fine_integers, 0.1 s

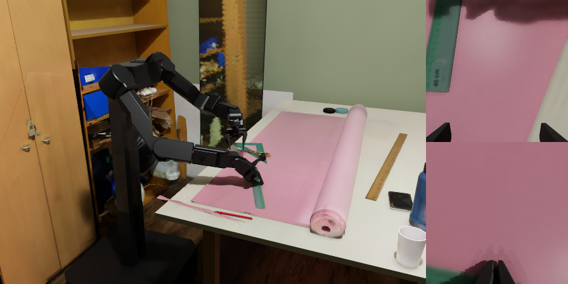R 643 -83 16, 61 35 -71, 50 -86 1, 3. L 465 115 91, 25 -60 -76, -93 -38 -1, 63. Camera 996 -1663 796, -33 88 -34, 94 35 0
64267,-8267,1579,-26414,-7147,-10977,333,46527,11540,9149,21807,-14724,8137,6320

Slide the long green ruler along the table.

63181,-9406,897,-26583,-7002,-10703,363,46480,8306,9772,20272,-15986,7800,6420
